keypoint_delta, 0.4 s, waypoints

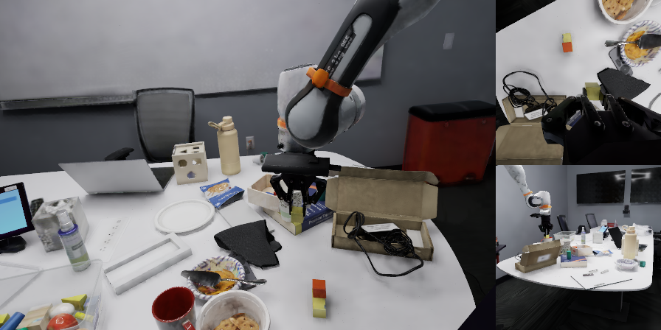R 92 423 639, -1 100 -1, -95 -1 31, 29. Camera 607, -3 41 91, 100 8 0

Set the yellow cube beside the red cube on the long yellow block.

R520571354477499515530500492
